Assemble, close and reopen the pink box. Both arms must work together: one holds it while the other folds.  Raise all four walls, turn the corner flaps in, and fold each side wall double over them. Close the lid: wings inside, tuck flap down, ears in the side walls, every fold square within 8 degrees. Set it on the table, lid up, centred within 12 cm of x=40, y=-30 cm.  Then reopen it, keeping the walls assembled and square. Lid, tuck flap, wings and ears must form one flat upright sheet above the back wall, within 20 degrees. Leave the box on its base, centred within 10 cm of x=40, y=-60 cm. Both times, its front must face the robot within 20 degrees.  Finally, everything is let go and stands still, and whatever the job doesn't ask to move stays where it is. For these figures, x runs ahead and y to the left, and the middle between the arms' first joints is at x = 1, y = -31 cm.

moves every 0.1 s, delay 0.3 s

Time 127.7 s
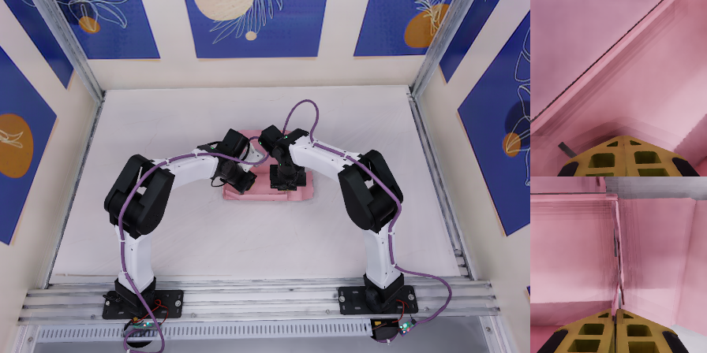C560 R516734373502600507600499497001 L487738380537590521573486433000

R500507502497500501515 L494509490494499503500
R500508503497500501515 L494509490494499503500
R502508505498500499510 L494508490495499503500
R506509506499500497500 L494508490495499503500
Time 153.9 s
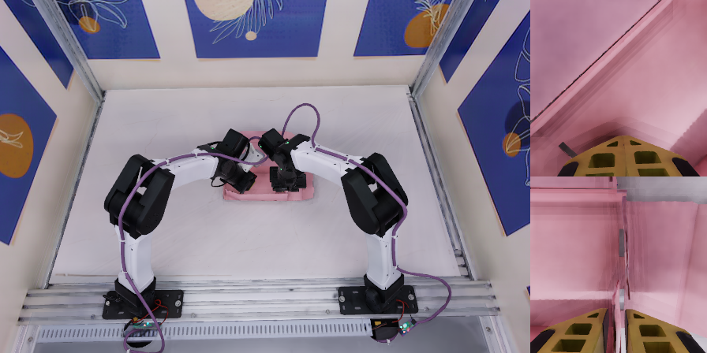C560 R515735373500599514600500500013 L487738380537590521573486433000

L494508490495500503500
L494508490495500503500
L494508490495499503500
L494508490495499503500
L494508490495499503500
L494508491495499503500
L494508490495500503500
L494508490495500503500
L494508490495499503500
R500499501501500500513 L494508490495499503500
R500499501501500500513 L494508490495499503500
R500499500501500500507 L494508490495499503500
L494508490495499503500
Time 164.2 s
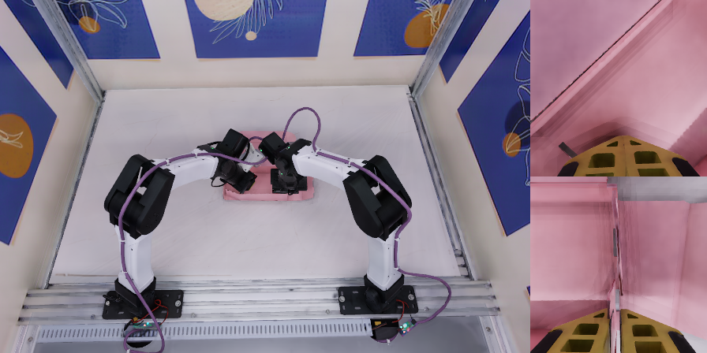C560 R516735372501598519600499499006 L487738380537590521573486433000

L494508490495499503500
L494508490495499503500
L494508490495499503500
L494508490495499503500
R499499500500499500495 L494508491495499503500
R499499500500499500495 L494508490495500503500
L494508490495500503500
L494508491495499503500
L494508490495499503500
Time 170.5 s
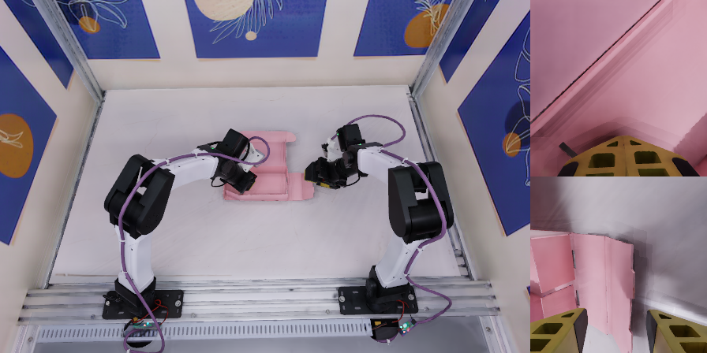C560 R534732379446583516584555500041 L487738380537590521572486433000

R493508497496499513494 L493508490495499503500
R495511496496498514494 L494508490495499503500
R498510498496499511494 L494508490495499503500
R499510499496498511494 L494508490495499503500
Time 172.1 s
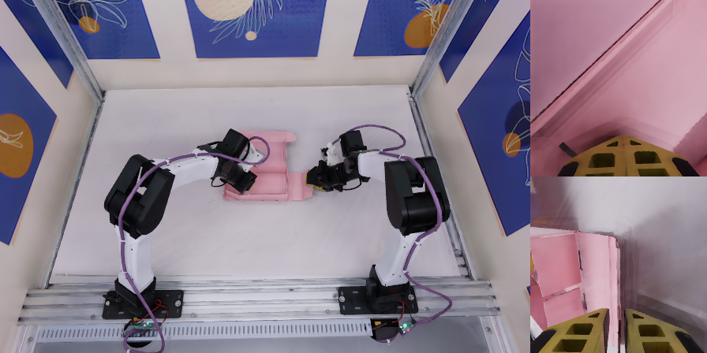C560 R531736378433573514573568497011 L487738380537590521572486433000

L494508491495499503500
L494508490495499503500
L494508490495499503500
R500500500500500499496 L494508490495499503500
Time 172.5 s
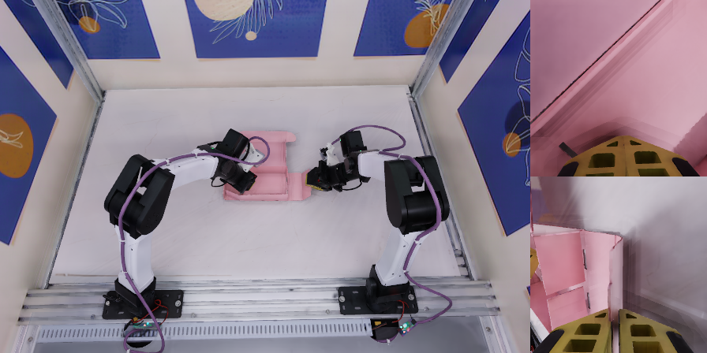C560 R531736378431571513572570499004 L487738380537590521572486433000

L493508490495499503500
R500499500 L493508490495499503500
L494508490495500503500
L494508490495500503500
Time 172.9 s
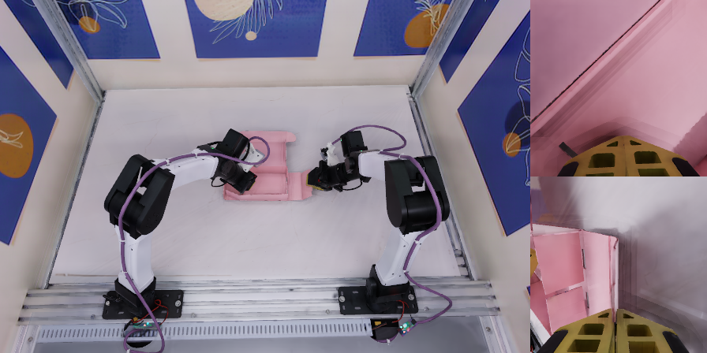C560 R531736378431571513572570499001 L487738380537590521572486433000

R498493500499501491507 L494508490495499503500
R497486500499501483500 L494508490495499503500
R494479501500501475500 L493508490495499503500
R492472501500502473500 L493508490495499503500
R488471500500502472500 L494508490495499503500
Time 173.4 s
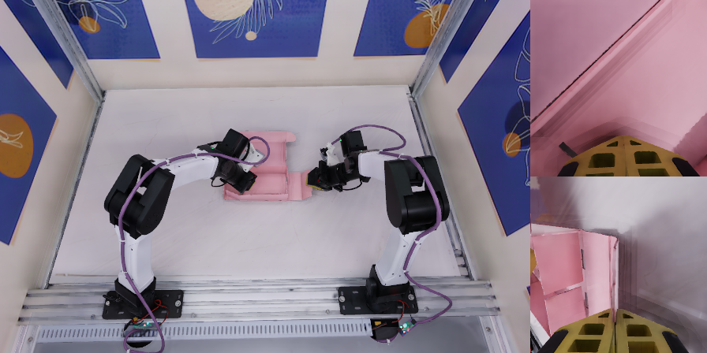C560 R531736378433574513574567499001 L487738380537590521572486432000

R485472499500503473500 L494508490495499503500
R483476499501503473500 L493508490495499503500
R483482498501503472500 L494508490495500503500
R492491499500504470500 L494508490495500503500
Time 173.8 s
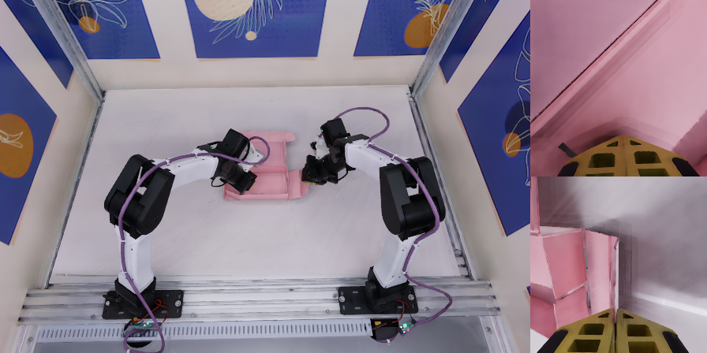C560 R528731379456589511590544500001 L487738380537590521573486433000

R500497499499504471500 L494508490495499503500
R505498499500504473500 L494508490495499503500
R508499499500503480500 L494508490495499503500
R509498499501503483500 L494508490494499503500
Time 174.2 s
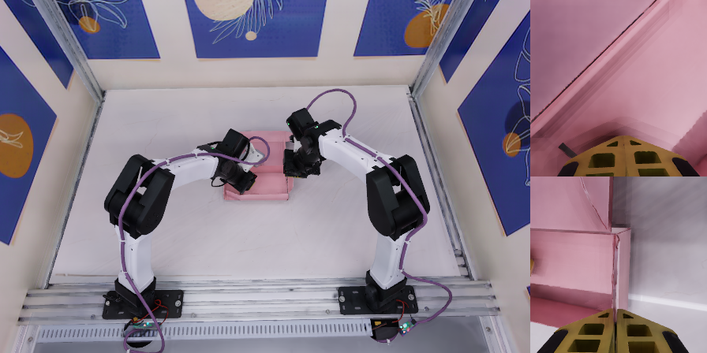C560 R518724379476596512597524502001 L487738380537590521573486433000

R507497500501503484500 L493508490495499503500
R504497500501503483500 L493508490495500503500
R502497500501503483500 L493508490495500503500
R501497500502502484500 L494508490494499503500
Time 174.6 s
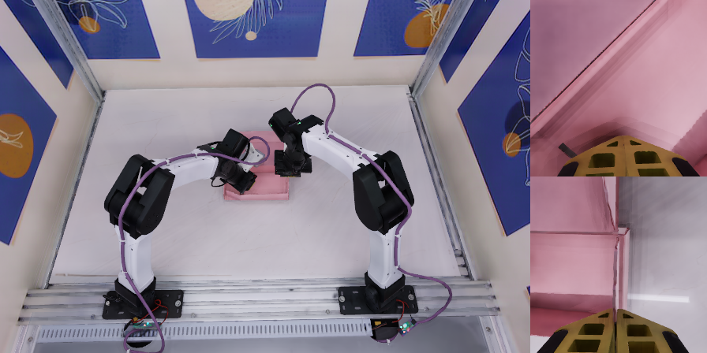C560 R516724379491599511600509502001 L487738380537590521573486433000

R501495500502502488500 L494508490494499503500
R502495500502502491500 L493508490495499503500
R503495500502502494500 L493508490495499503500
R503495500502502496500 L493508490495499503500
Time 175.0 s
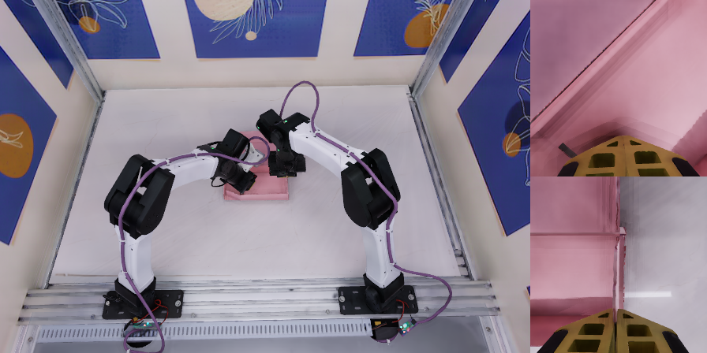C560 R515725379504599511600495502001 L487738380537590521573486433000

R502495500502502496500 L493508490495499503500
R502495500502502496500 L493508490494499503500
R502496501502502496500 L494508490495499503500
R502497501502501498500 L493508490495499503500
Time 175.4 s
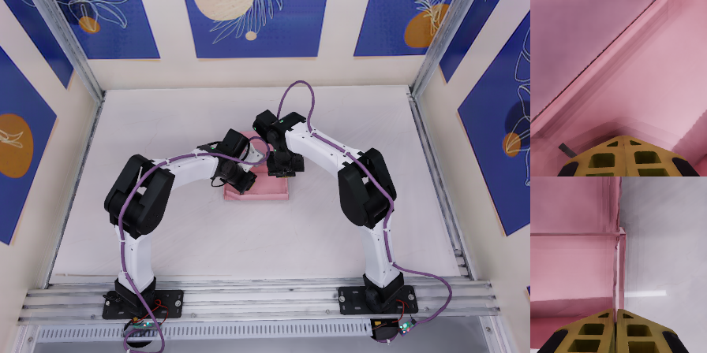C560 R515725379507599511600493501001 L487738380537590521573486432000

R501498502 L493508490495499503500
R501498502 L493508490495499503500
R501498502 L493508490495499503500
R501498502 L493508490495499503500
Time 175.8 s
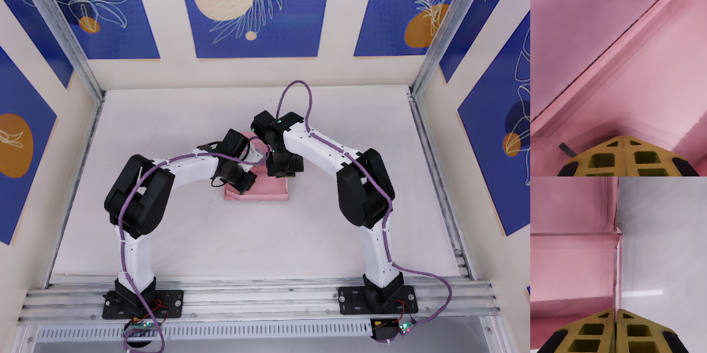C560 R515724378510599511599490500001 L487738380537590521572486432000

R501498502 L493508490495499503500
R501498502 L493508490495499503500
R501498502 L493508490495499503500
R501498502 L493508490495499503500
R500498502 L493508490495499503500
R500498502501500500517 L493508490495499503500
R500498502501500500517 L493508490495499503500
R500499501500500500511 L493508490495499503500
L493508490495499503500
L493508490495499503500
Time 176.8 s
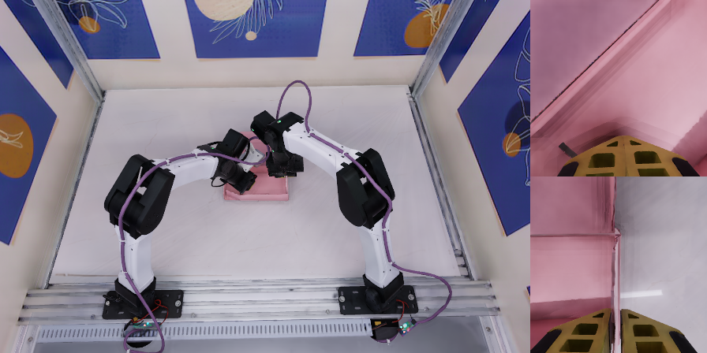C560 R516724379511599512599489500012 L487738380537590521572486432000

L493508490495499503500
R501493499499500504500 L493508490495499503500
R503487499499500507500 L493508490495499503500
R505480498499499510500 L493508490495499503500
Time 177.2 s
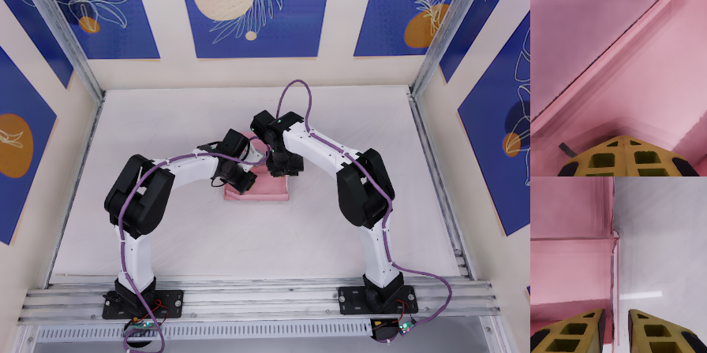C560 R516724379511598513599489499017 L487738380537590521572486432000

R506475497499499512500 L493508490495499503500
R511484497501498514508 L493508490495499503500
R514496495502498514508 L493508490495499503500
R514507493502497513505 L493508490495499503500
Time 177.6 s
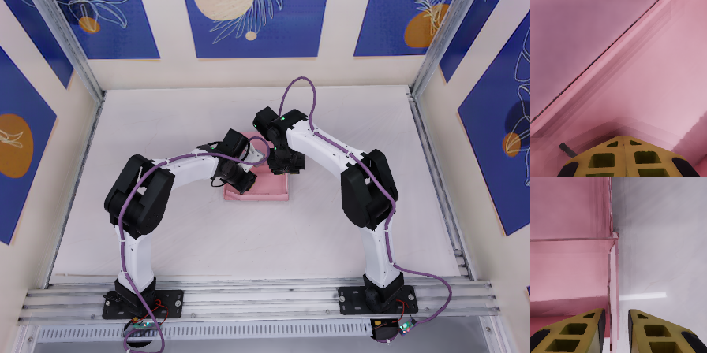C560 R516720380507599514600493498017 L487738380537590521572486432000

R505507498502497511500 L493508490495499503500
R499505502503496511511 L493508490495499503500
R498504502503496511510 L493508490495500503500
R502504500503496511505 L493508490495499503500
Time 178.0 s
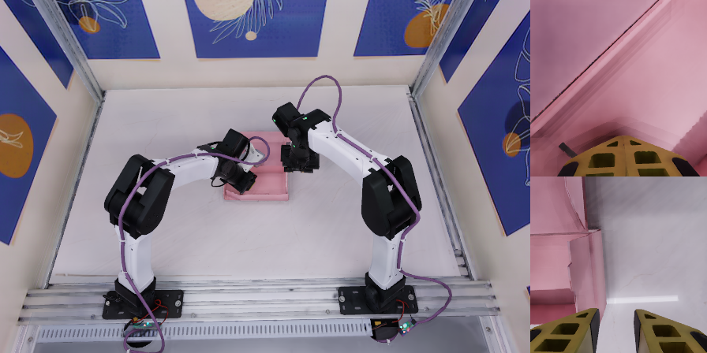C560 R523717379498599517600503496025 L487738380537590521572486432000

R504503500503497511500 L493508490495499503500
R503502501504497511500 L493508490495499503500
R502503500503496510500 L493508490495499503500
R498503500502496508500 L493508490495499503500
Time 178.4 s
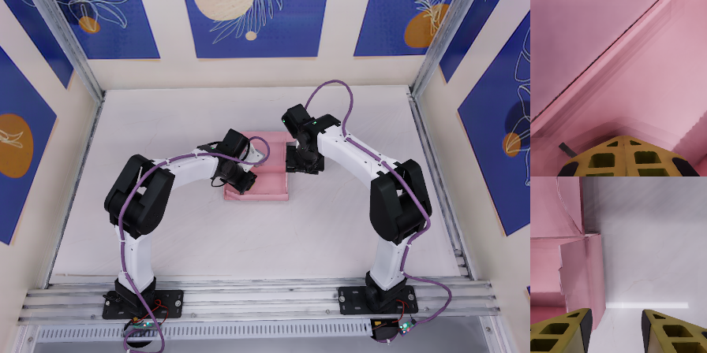C560 R525717379491598520599510496035 L487738380537590521572486432000

R496502500501496506500 L493508490495499503500
R495502499501496505500 L493508490495499503500
R496503497500496504500 L493508490495499503500
R496503497500496504500 L493508490495499503500
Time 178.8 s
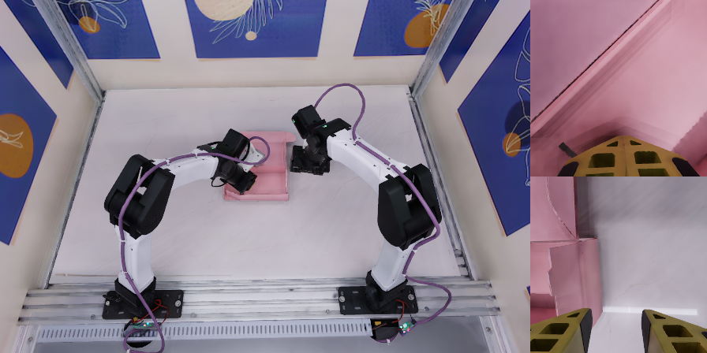C560 R527717380486596523599516496035 L487738380537590521572486432000

R497503496499497504500 L493508490495499503500
R498502497500497503500 L493508490495499503500
R499501499 L493508490495499503500
L493508490495499503500
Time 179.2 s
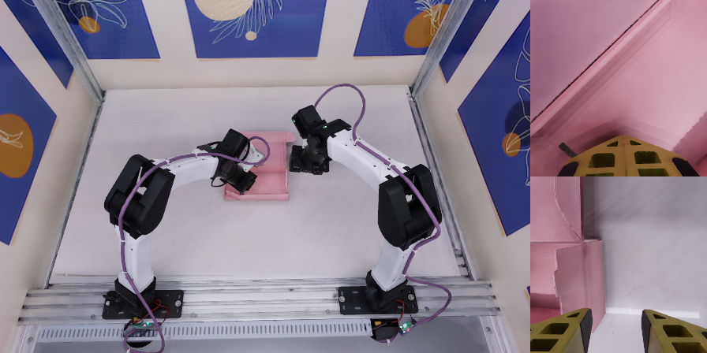C560 R526718380484596523598517498035 L487738380537590521572486432000

L493508490495499503500
L493508490495499503500
L493508490495499503500
L493508490495499503500
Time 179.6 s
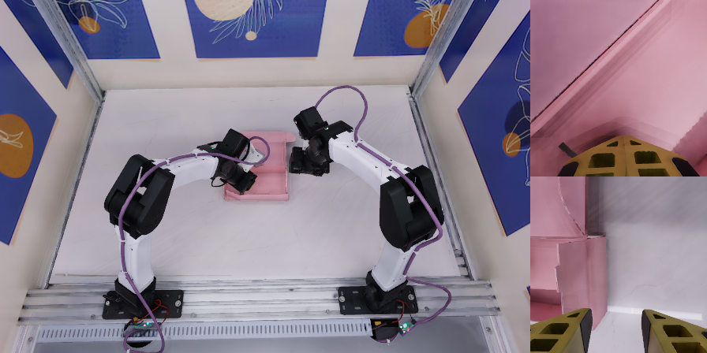C560 R525718379481595523598520500035 L487738380537590521572486432000

R499511500502502506505 L493508490495499503500
R498521502505502512505 L493508490495499503500
R488520504510504511505 L493508490495499503500
R475511512517505508500 L493508490495499503500
R466503520522506506500 L493508490495499503500
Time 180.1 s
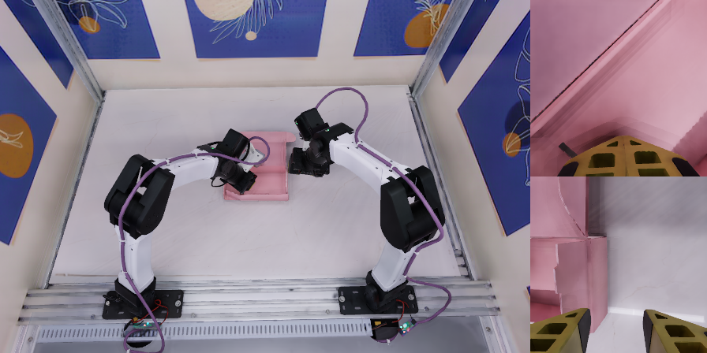C560 R526720378479595523598522500038 L487738380537590521572486432000

R465504521524507504500 L493508490495499503500
R477505521522509503495 L493508490495499503500
R487504521519510502495 L493508490495499503500
R491502521517510501494 L493508490495499503500
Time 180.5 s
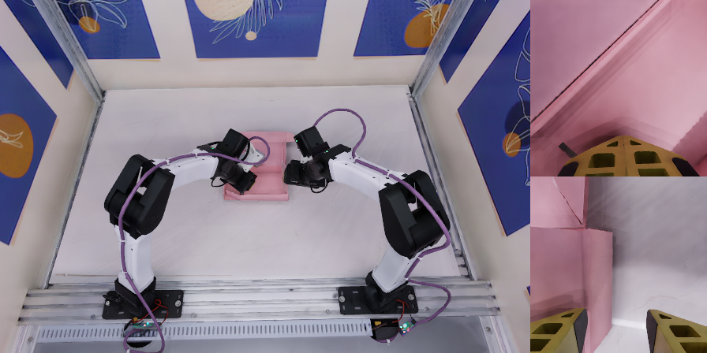C560 R521728377473590533596528502041 L487738380537590521572486432000

R491502520516509501495 L493508490495499503500
R492504516513507496494 L493508490495499503500
R494507512511507491500 L493508490495499503500
R495509511509506487495 L493508490495499503500
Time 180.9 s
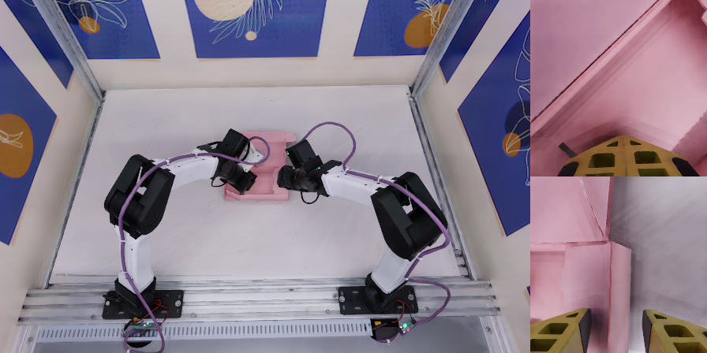C560 R517730380473584547595530502035 L487738380537590521572486432000

R497510510508506485500 L493508490495499503500
R499509511506506484494 L493508490495499503500
R500505513506505483500 L493508490495499503500
R502505511504505482495 L493508490495499503500
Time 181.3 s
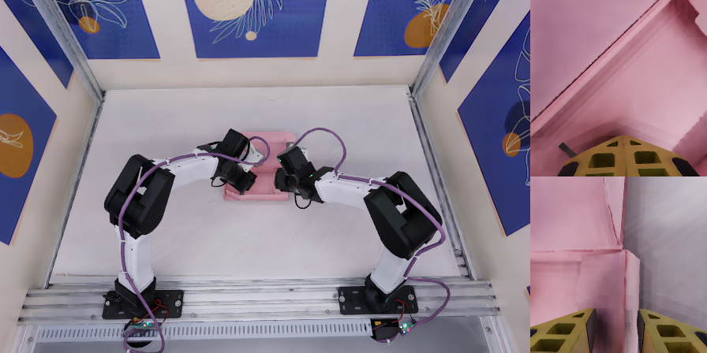C560 R515732380479581555597523503028 L487738380537590521572486432000

R503507507503503481500 L493508490495499503500
R504507505502502486494 L493508490495499503500
R505507503501502492494 L493508490495499503500
R505506503501501496494 L493508490495499503500
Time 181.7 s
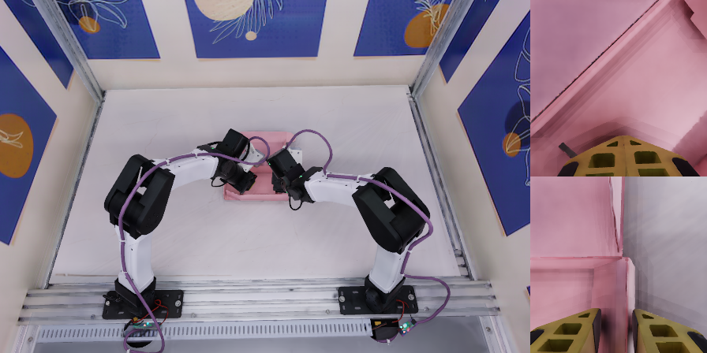C560 R514734383491580559599510501022 L487738380537590521572486432000

R505507502501501498494 L493508490495499503500
R504507502500501498494 L493508490495499503500
R502506501 L493508490495499503500
R500504502 L493508490495499503500
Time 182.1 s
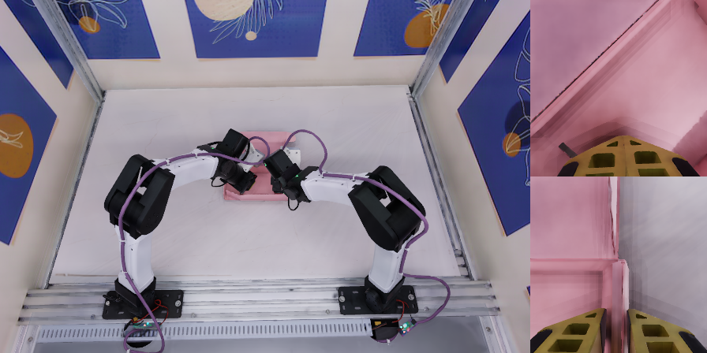C560 R515734383496580560600505500014 L487738380537590521572486432000

R500504502 L493508490495499503500
R500504502 L493508490495499503500
R499504502 L493508490495499503500
R500504502 L493508490495499503500
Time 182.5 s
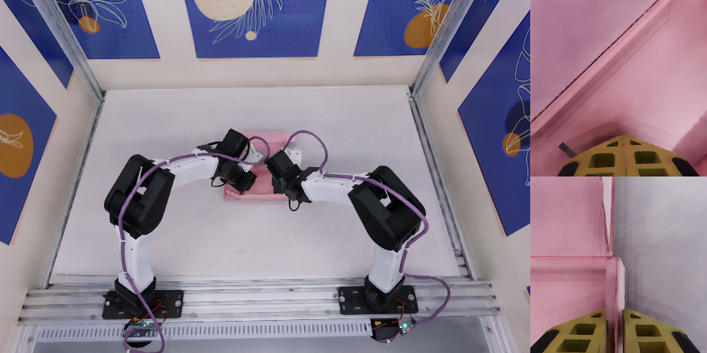C560 R516735383496580560600504500009 L487738380537590521572486432000

R500504502 L493508490495499503500
R500504502 L493508490495499503500
R499504502 L493508490495499503500
R499502502 L493508490495499503500
R499498502 L493508490495499503500
R499495502 L493508490495499503500
R499495502 L493508490495500503500
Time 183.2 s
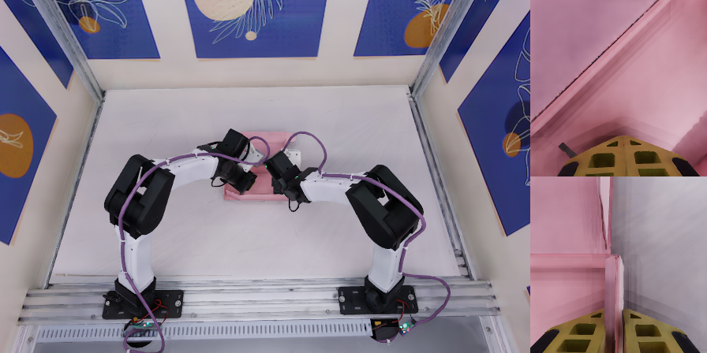C560 R516737383497581559600503500009 L487738380537590521572486432000

R500495503502501501495 L493508490495499503500
R500495503502501501495 L493508490495499503500
R499496502502500501494 L493508490495499503500
R498496502502500501495 L493508490495499503500
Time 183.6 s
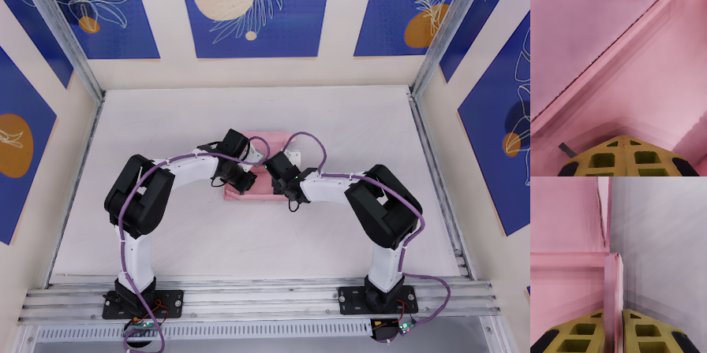C560 R516737383498581559600502500007 L487738380537590521572486432000

R498496502501500501495 L493508490495499503500
R499496502 L493508490495499503500
R499496502 L493508490495499503500
R498496502 L493508490495499503500
R498496502 L493508490495499503500
R498496502 L493508490495499503500
R499496502 L493508490495499503500
R499496502 L493508490495499503500
R498496502 L493508490495499503500
R498496502 L493508490495499503500
R498496502 L493508490495499503500
R498496502 L493508490495499503500
R498496502 L493508490495499503500
R498497502 L493508490495499503500
R498497502501500500495 L493501490495499503500
R498497501501500498495 L493494490495499503500
R498497502501500497495 L493479490495499503500
R499498502501501497495 L493465490495499503500
R499500501501502497495 L494451491495499503500
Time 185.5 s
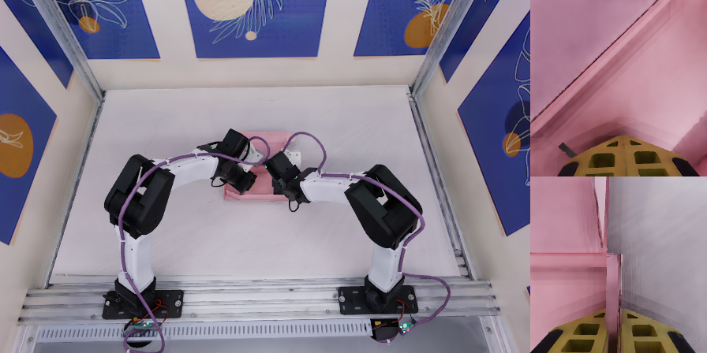C560 R517737383498581559600502500005 L487738380537590521572486432000

R502502501501503497495 L496450495
R504506499500503497495 L499454499
R507511495498503497495 L502459501503500497500
R508512496498503497495 L494460512503503503514
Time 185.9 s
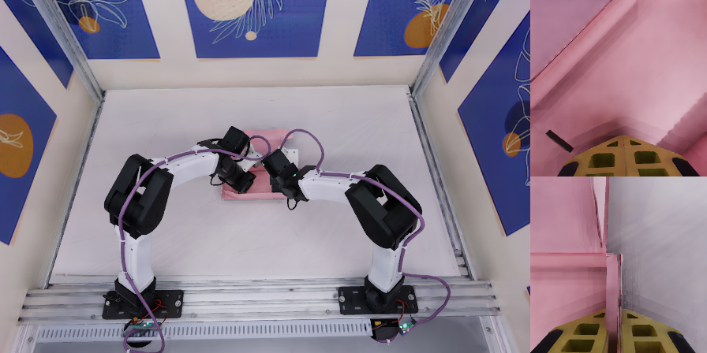C560 R515734384498580561600500502005 L485736377532593515573485434000

R509512496498503497495 L486459523503507509512
R509512496498502497495 L480462530502510513521
R506512495497500497495 L474473529501510515512
R504512494496499497495 L471479522500508515507
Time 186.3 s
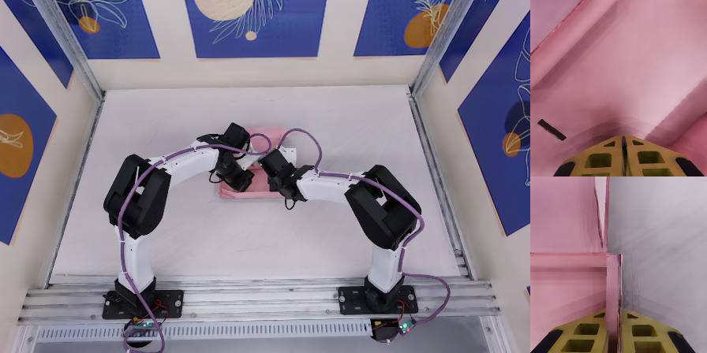C560 R514733384499578562600501501005 L484732376528595511573487433008

R504511494496498498495 L478478514501506510500
R503508494497498498495 L484475514502505508513
R503506494497498499495 L487474516503504506513
R500504495498498499495 L488474519504504505507
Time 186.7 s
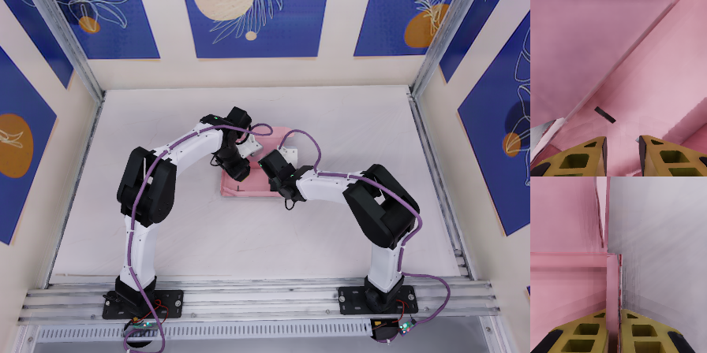C560 R515734385501578562600499499005 L478730383514599506568495427024

R499502497 L487475518504503505500
R499501497 L487476517504502504500
R498501497 L489475517505502504500
R499501497 L489476516505502504500
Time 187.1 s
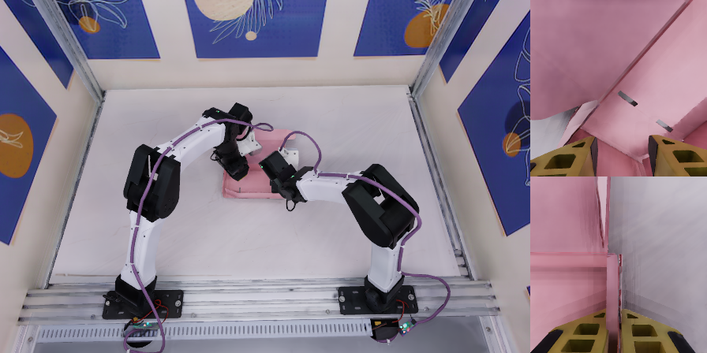C560 R516736384502579561600498498005 L475730385507600503564498423036

R498500498 L490475516505502503500
L493476515505501501500
L494476513505500500500
L496476512505499499500
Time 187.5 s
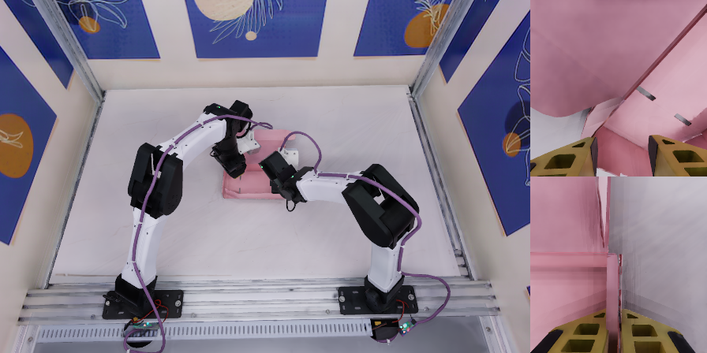C560 R516736384502579561600498499005 L473730387501600502561501421036

L497476511505499498500
L498476512506499497500
L498477512506499497500
L498478511506499498500
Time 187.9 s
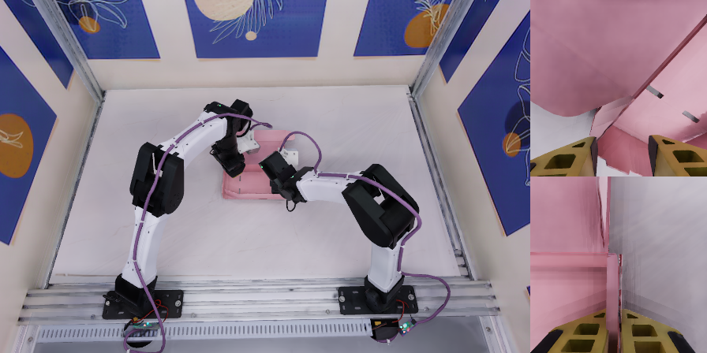C560 R516736383502580561600498500005 L472730387498600501560502420036

L500482508505499498500
L501485503503500498500
L501489501
L501489501
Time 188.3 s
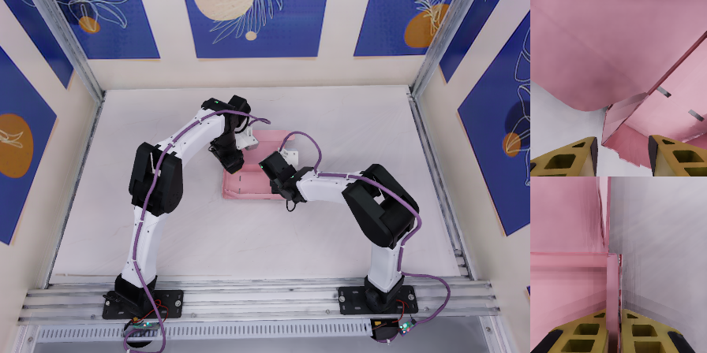C560 R516736383502580561600498500005 L471727390499600503561503421036

L501490501
L501493501
L501497501
hold
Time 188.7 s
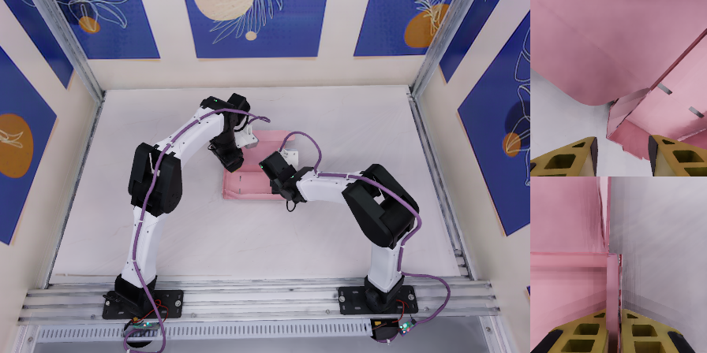C560 R516736383502580560600498500005 L471725390499600504561504421036

L500503500
L500503500
L500503500
L500503500
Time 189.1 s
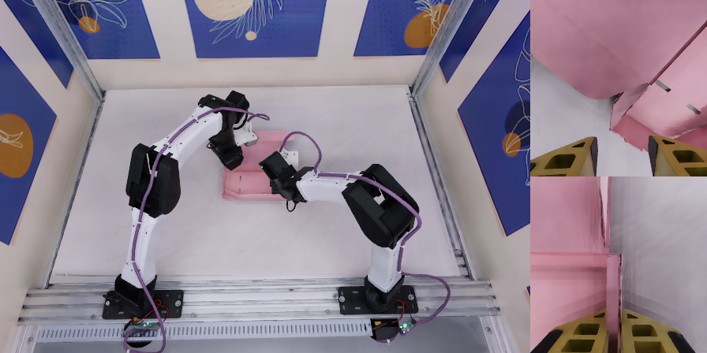C560 R516736383502580560600498500005 L471723390500600506561505421036

L500503500
L500503500
L500503500
L500503500
L499503497501492500500
L498502494501485499500
L498502491502479498500
L500497492504475497500
L501494494505473496500
L503494495506472496500
L503496494505472496500
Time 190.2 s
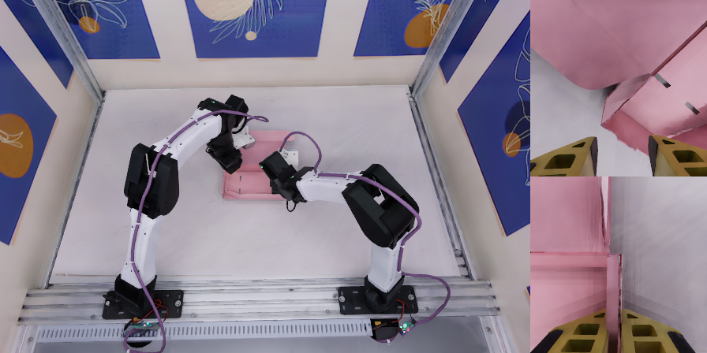C560 R516736383502580560600498500005 L469725387499600503569503428036

L503498494505472496500
L502498494505472496500
L503497494506472496500
L503496494506472497495
